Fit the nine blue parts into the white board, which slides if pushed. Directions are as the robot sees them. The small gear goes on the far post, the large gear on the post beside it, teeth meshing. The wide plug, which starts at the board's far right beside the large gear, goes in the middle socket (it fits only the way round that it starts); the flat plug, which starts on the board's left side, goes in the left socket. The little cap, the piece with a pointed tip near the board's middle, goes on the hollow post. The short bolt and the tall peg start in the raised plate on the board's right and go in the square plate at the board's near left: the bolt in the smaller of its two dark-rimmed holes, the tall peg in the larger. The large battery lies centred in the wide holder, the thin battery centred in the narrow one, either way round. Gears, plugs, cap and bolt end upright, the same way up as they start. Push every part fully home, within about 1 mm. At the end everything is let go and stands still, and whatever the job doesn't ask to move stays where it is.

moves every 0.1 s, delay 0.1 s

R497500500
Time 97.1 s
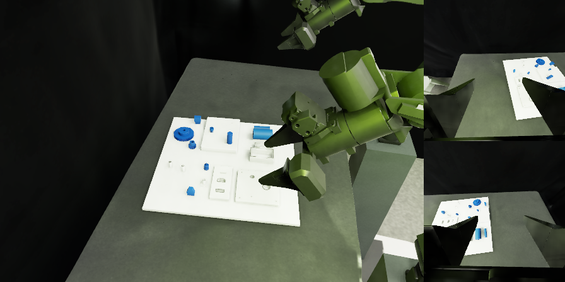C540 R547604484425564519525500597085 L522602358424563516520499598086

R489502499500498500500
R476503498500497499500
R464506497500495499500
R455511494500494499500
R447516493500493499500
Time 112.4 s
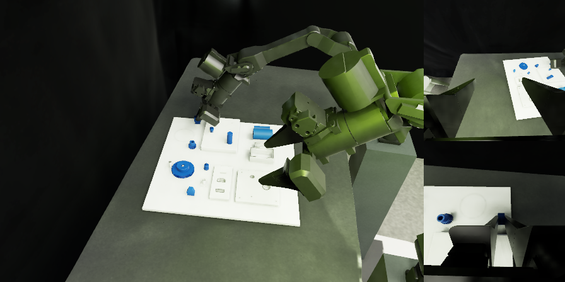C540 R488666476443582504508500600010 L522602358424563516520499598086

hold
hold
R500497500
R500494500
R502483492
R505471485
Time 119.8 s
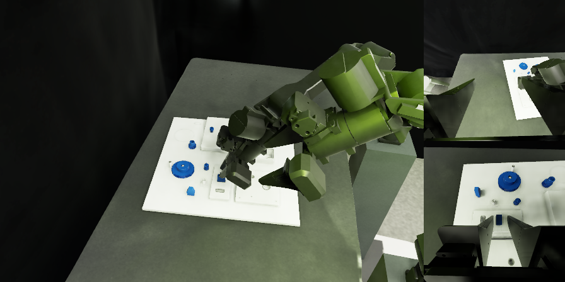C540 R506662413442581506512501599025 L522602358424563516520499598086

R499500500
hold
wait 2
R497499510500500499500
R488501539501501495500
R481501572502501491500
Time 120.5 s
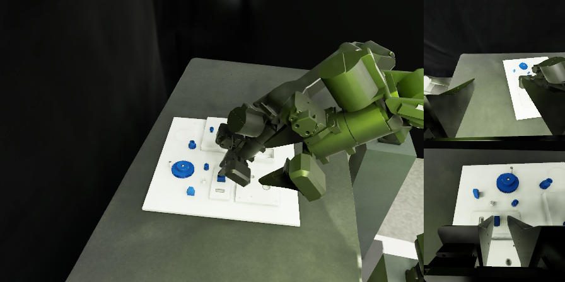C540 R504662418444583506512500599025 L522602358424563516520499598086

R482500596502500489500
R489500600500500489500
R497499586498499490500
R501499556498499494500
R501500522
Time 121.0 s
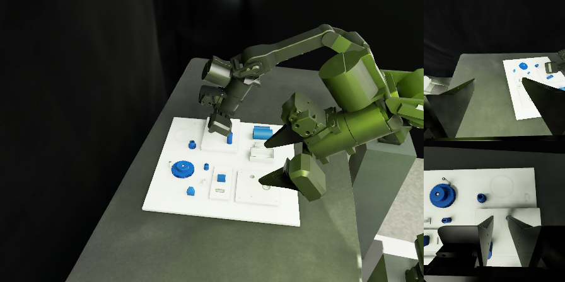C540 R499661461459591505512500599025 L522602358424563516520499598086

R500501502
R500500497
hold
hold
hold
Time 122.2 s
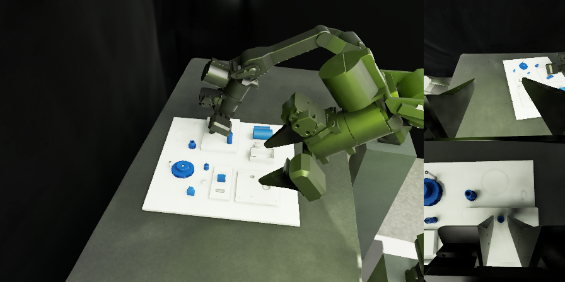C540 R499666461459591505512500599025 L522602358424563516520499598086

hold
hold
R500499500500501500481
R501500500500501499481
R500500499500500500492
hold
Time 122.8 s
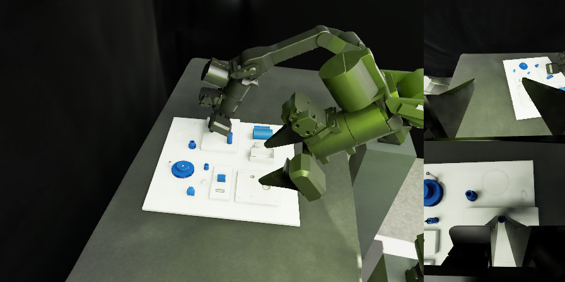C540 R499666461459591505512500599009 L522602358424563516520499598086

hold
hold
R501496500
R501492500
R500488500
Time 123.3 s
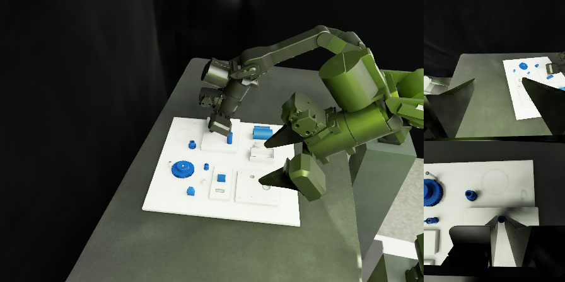C540 R499665461459591505512500599009 L522602358424563516520499598086

R500485500
R501486498
R503488496
R502494497
R500497498
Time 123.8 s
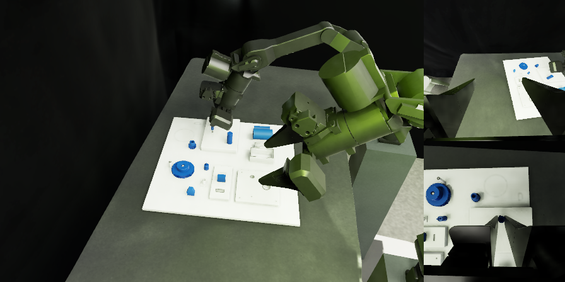C540 R500659460459591505512500599009 L522602358424563516520499598086

hold
hold
R503500488
R514502459500500499500
R531505425
R547508405499500499500
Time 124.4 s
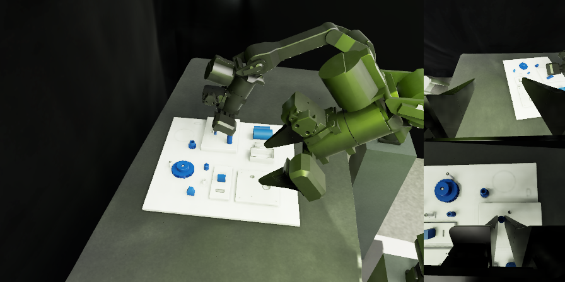C540 R504660450460592506512499599009 L522602358424563516520499598086

R556508409
R554507428499500501500
R538504456
R516502483
R503500497
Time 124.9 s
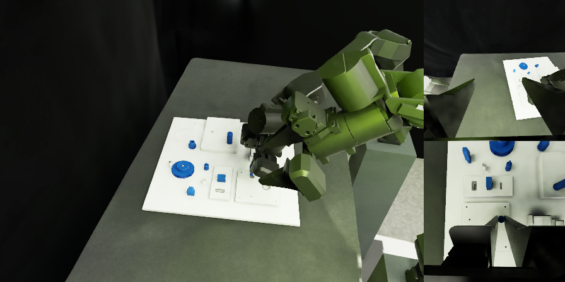C540 R527663414460591505512500599009 L522602358424563516520499598086

hold
hold
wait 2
R501501500
R501503501
R502503500
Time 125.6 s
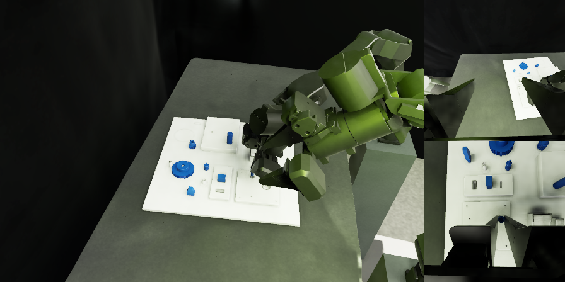C540 R527663415459591505512500599009 L522602358424563516520499598086

R501503499
R500503499
R500503499
R501503500
R501503501
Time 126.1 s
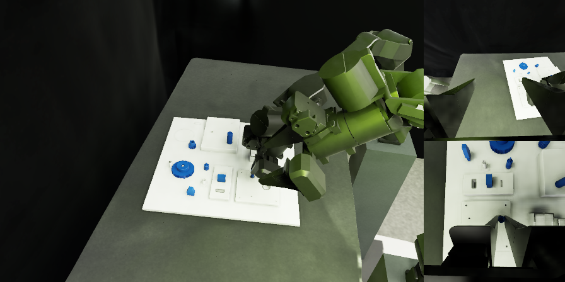C540 R527664415459591505512500599009 L522602358424563516520499598086

R500503501
R500504501
R500505500
R499506499
R499504499
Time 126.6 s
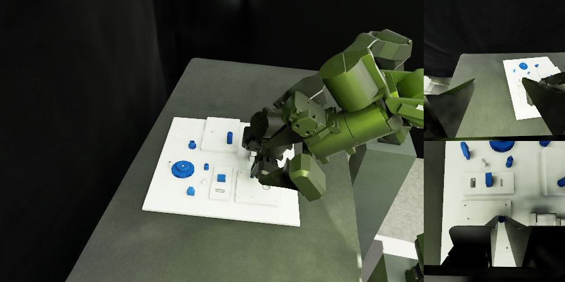C540 R527666415459591505512500599009 L522602358424563516520499598086

R500504500
R501505500
R501505500
R501503500
R501503501
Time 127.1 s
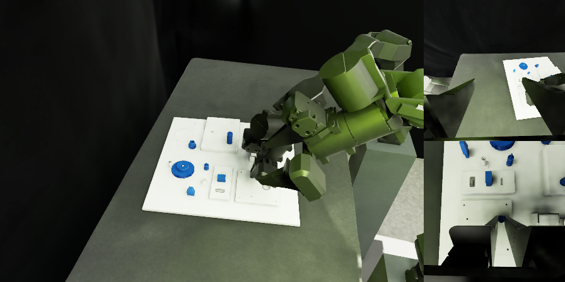C540 R527666415459591505512500599009 L522602358424563516520499598086

R501504500
R501503500
R501503500
R501503501
R500503500
R500503500
hold
R501502500
R501502501
R501503500
R500500500
R500497500
R500497500500500501518
R500499500500500501518
R500500500500500500513
hold
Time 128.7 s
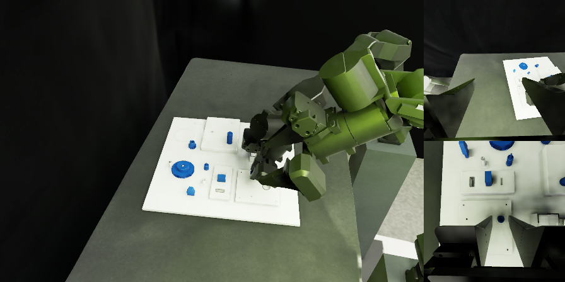C540 R527666415459591505512500599029 L522602358424563516520499598086

hold
hold
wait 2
R501494500
R500488500
R498480506500500500505
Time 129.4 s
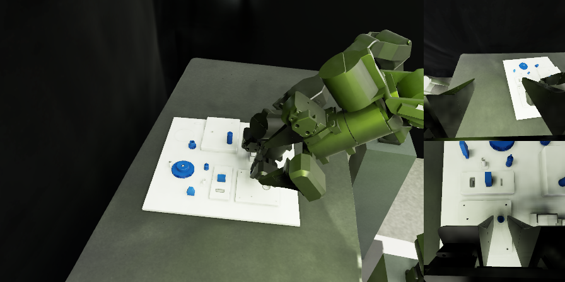C540 R527664415459591506512499599025 L522602358424563516520499598086

R495474513500500500505
R496482510
R498493503
hold
hold
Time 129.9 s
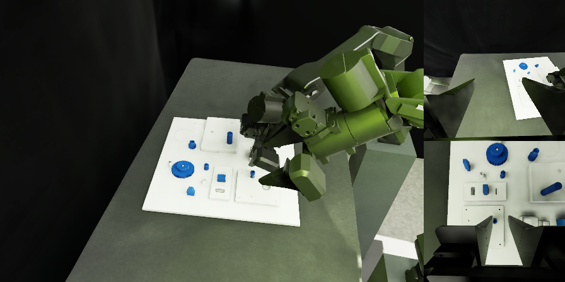C540 R525658418459591505512499599029 L522602358424563516520499598086

hold
hold
R495499508
R483498530501500497500
R472496556501500495500
R470496572500500494500
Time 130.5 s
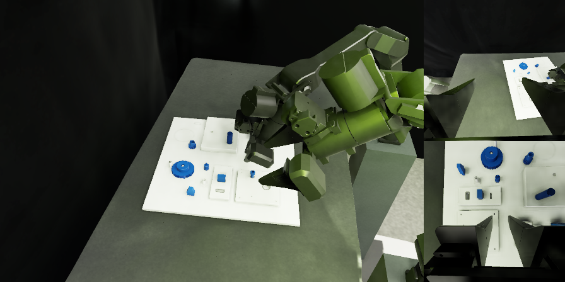C540 R521657425461592506512499599029 L522602358424563516520499598086

R476496569499500495500
R485497548499500497500
R494499520
R499500503
hold
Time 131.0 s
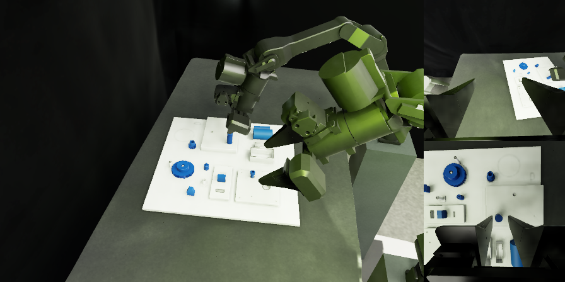C540 R512656449467594505512500599029 L522602358424563516520499598086

hold
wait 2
R500507499
R499519498
R500523499
R500514500
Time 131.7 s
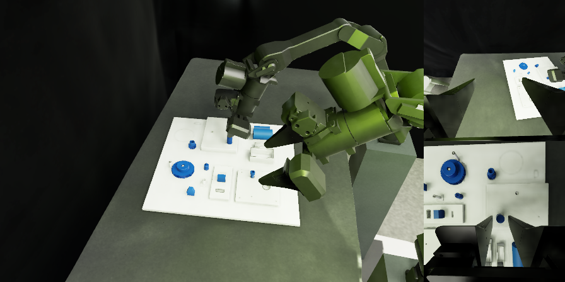C540 R513660449467594504512500599029 L522602358424563516520499598086

R500504500
hold
hold
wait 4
R500500501500500499479
R500500500500500499479
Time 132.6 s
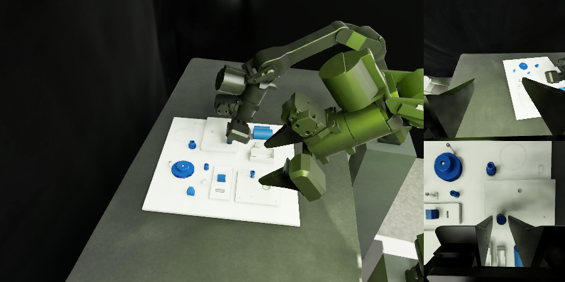C540 R513663449467594504512500599018 L522602358424563516520499598086

R500499499500499500490
R500500499500500500495
R500500501500500500495
R500500500500500500495
R501496500
R500492500
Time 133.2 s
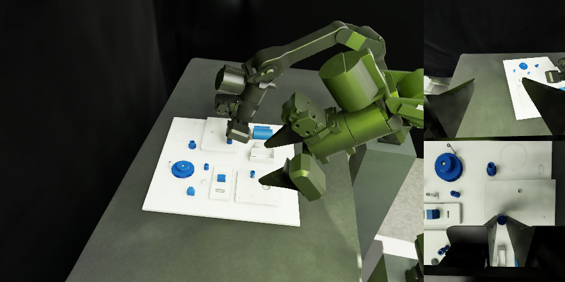C540 R513662448467594504512500599013 L522602358424563516520499598086

R500488500
R500486500
R506472490
R512457479
R509469484
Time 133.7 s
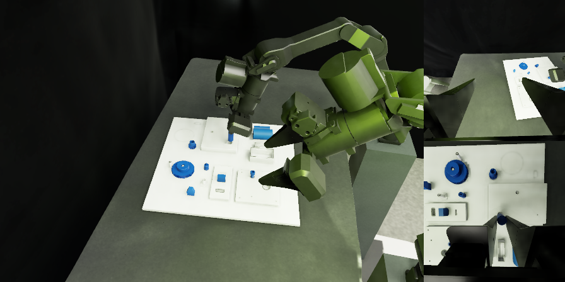C540 R514654446468595504512499599013 L522602358424563516520499598086

R503489495
R499501502
hold
hold
hold
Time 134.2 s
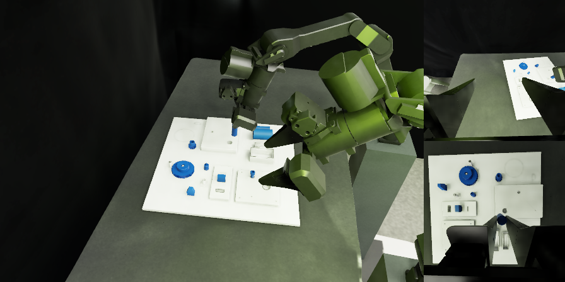C540 R515648443467594504512500599013 L522602358424563516520499598086

hold
R504503487
R515509457499500499490
R531516426
R544518412
R547516422
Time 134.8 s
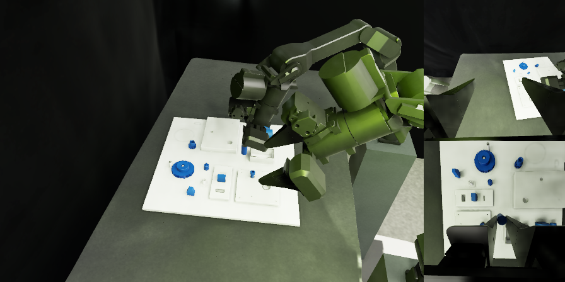C540 R526653418468595504511499599013 L522602358424563516520499598086

R534510449
R515504480
R502500497
hold
hold
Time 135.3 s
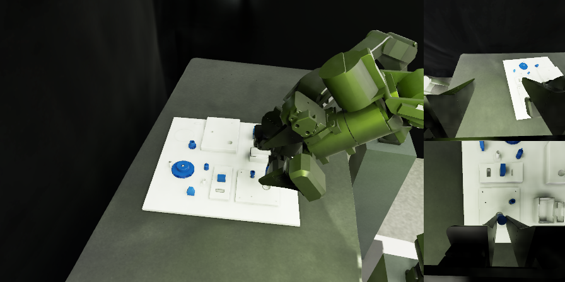C540 R535656406468595505512499599013 L522602358424563516520499598086

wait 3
R501501500499500500490
R501504501
R501505500
R500505500
R500504500
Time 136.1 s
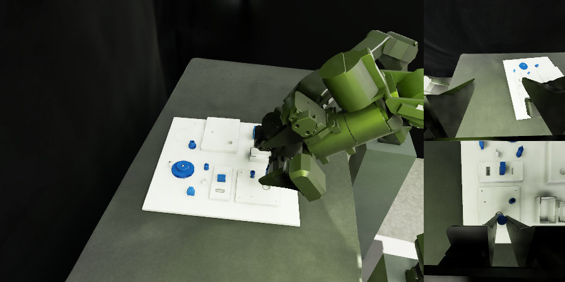C540 R535657406468595504512500599013 L522602358424563516520499598086

R500504500
R500505500
R500504500
R500504500
R500505500
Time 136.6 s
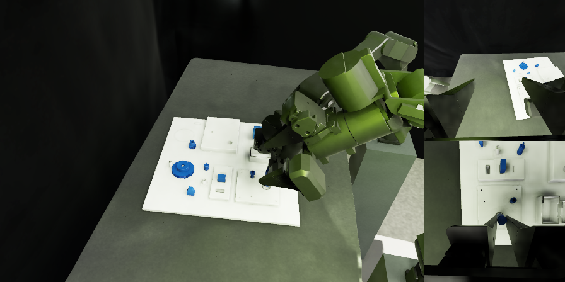C540 R535659406468595504512500599013 L522602358424563516520499598086

R500504500
R500504500
R500503500
R500503500
R500503499
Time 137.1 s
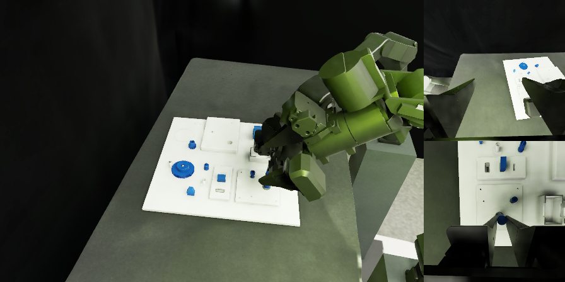C540 R535660406468595504512500599013 L522602358424563516520499598086

R500503500
R500504501
R500505500
R500505500
R500504500
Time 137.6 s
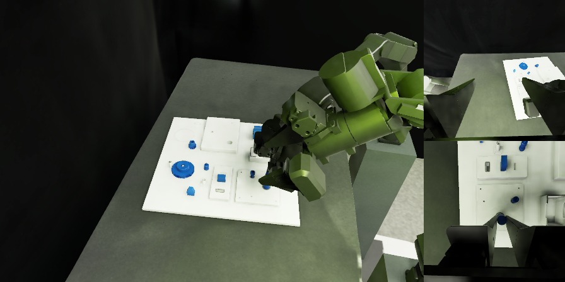C540 R535662406467594504512500599013 L522602358424563516520499598086

R500505500
R501505500
R501505500
R501504500
R501503500
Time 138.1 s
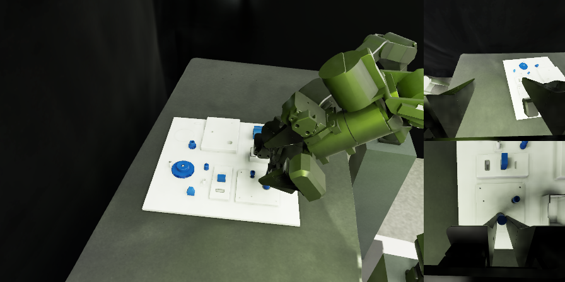C540 R535662406467594504512500599013 L522602358424563516520499598086

R500503501
R501503501
R501503500
R501503500
R501503500
R501502500
R500500500
R500497500500500500490
R500498500500500501518
R500499500500500500518
R500500500500500500516
hold
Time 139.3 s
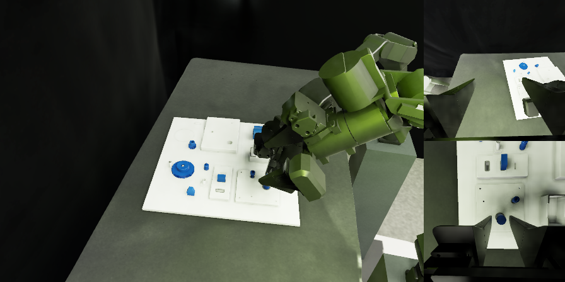C540 R535662406467594504512500599032 L522602358424563516520499598086

hold
hold
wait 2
R501491500
R501481500
R500479504500500500515
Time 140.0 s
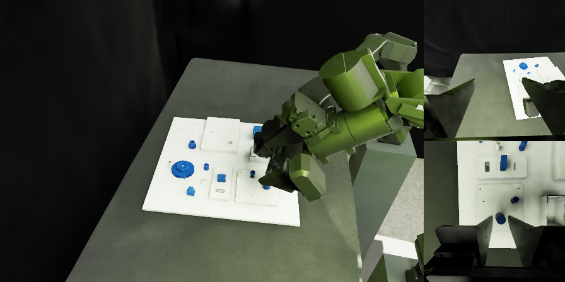C540 R535660406467594504512500599028 L522602358424563516520499598086

R501481508500500500515
R500490507500500500507
R500496503
hold
hold
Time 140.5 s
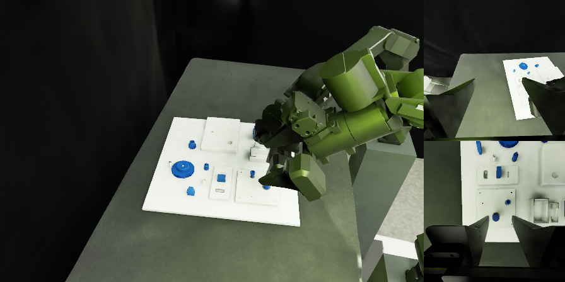C540 R535654408467594504512500599043 L522602358424563516520499598086

hold
R499502507500500499500
R496505527502500495500
R493509552503500491500
R495512572503499488500
R501513581501499486500
R509512580499499486500
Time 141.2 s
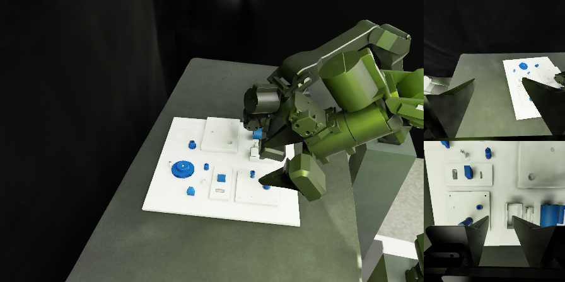C540 R533658434482598506511496599043 L522602358424563516520499598086

R513509571497499487500
R514507555496500490500
R510503533497500495500
R505502513
R501500502
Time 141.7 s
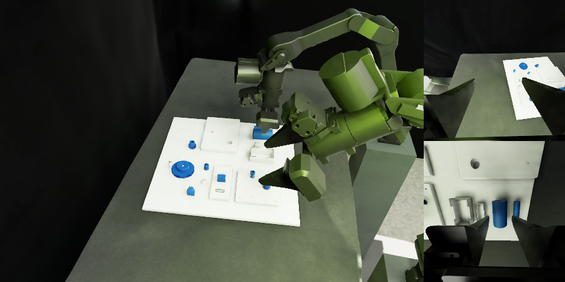C540 R539660458496600501510499599043 L522602358424563516520499598086

hold
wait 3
R500506500500499499500
R500517499500497499500
R500520499
R501513499
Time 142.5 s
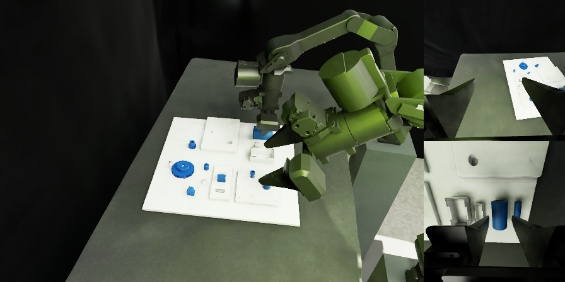C540 R539664458496600501508500600043 L522602358424563516520499598086

R500504500
hold
hold
hold
R500500500500499500480
R500500500500500500480
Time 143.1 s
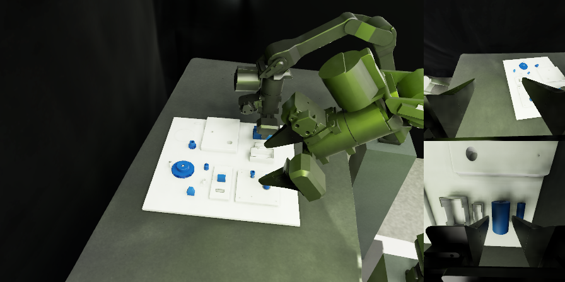C540 R539666458496600501507500600038 L522602358424563516520499598086

R500500500500500500491
R500500500500500500494
R500500500500500500494
R500500500500500500494
R500497500500500500504
R500494500500500500490
R499484493
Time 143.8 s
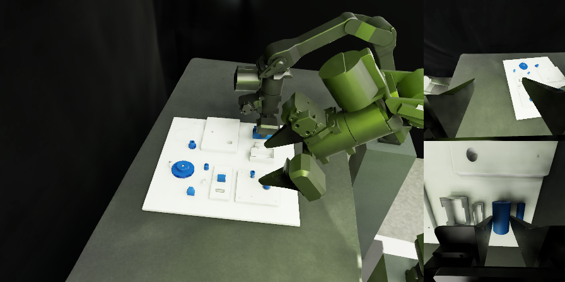C540 R539665458496600501507500600030 L522602358424563516520499598086

R499476487500500500504
R499482490
R500494497
hold
hold
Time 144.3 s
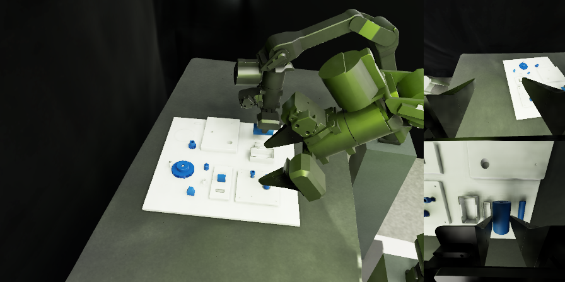C540 R538659454496600500508500600029 L522602358424563516520499598086

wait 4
R497500488
R493500463500502500500
R491499443500504501500
R494500449500505500500
R498500476
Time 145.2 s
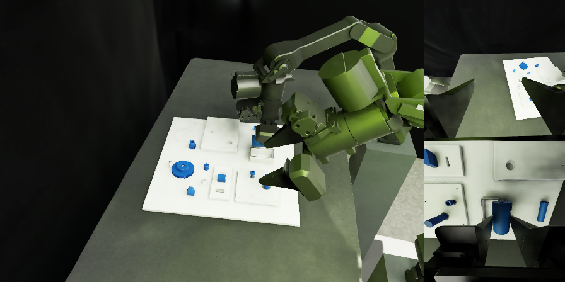C540 R536659439496600501511500599029 L522602358424563516520499598086

R499500496
hold
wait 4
R500502501
R500504501
R501504501
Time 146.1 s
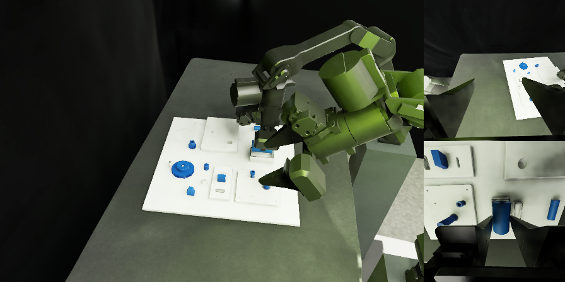C540 R536660435497600501513499599029 L522602358424563516520499598086

R500504500
R500505500
R500505500
R500506500
R500505500
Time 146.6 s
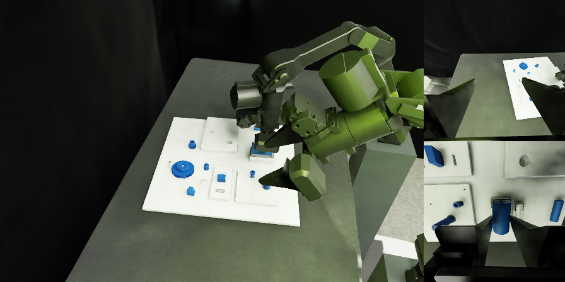C540 R536662436497600501513499599029 L522602358424563516520499598086

R500503500
R500503500
R500504500
R500505500
R500503499
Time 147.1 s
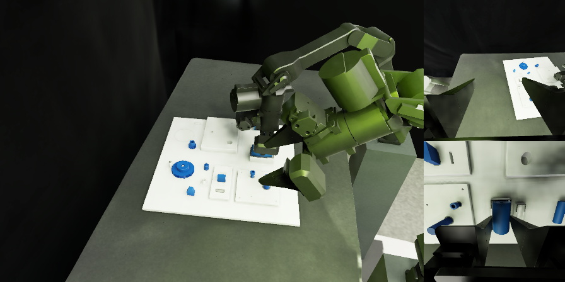C540 R536664436497600501513499599029 L522602358424563516520499598086

R500503500
R500504500
R500505500
R500504500
R500503500
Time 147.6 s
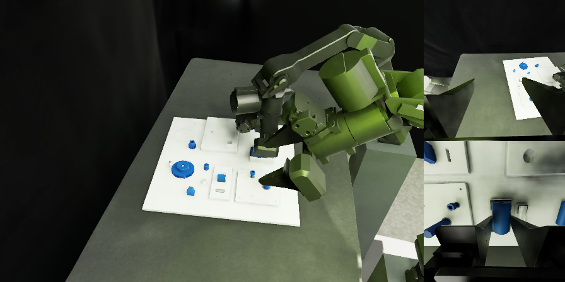C540 R536666435497600501513499599029 L522602358424563516520499598086

R500504500
R500505500
R500500500
hold
hold
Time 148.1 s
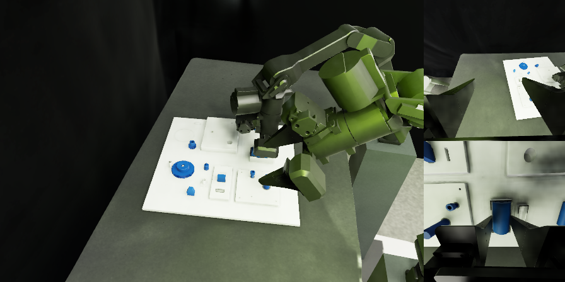C540 R536666435496600501513499599029 L522602358424563516520499598086

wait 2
R500500499
R500499500
R500499499500500500515
R500500500500500500515
R500499500500500501510
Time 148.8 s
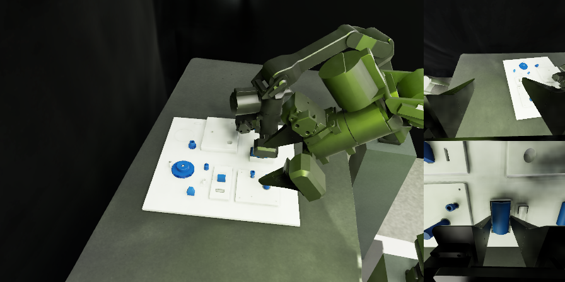C540 R536666436497600502513499599047 L522602358424563516520499598086

hold
hold
R500498500
hold
hold
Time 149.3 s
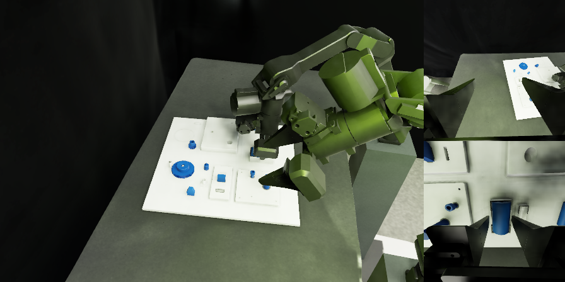C540 R536666435496600501512499599042 L522602358424563516520499598086

R500492499
R500485500
R501478507
R502474514
R502485510
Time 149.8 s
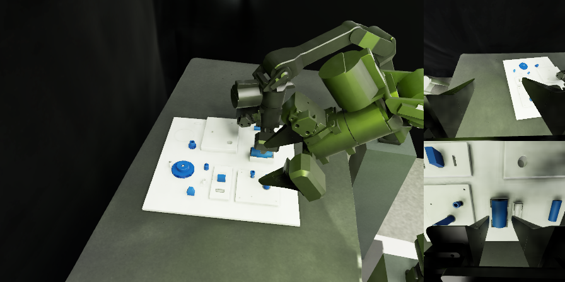C540 R536658438496600501513499599042 L522602358424563516520499598086

R501494504
R500501500
hold
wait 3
R500503509
R500508531500498500500
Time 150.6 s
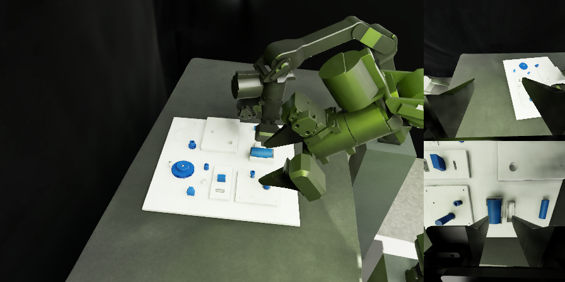C540 R536657439496600501512499599042 L522602358424563516520499598086

R502516555500497499500
R506519568500496500500
R510518562500496500500
R510512542
R505505517
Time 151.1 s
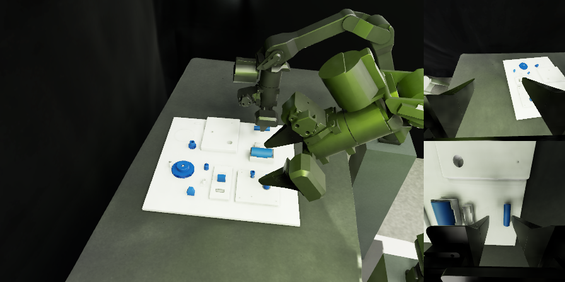C540 R539665466496600501507500600042 L522602358424563516520499598086

R501500502
hold
hold
hold
hold
R500502500500500500483
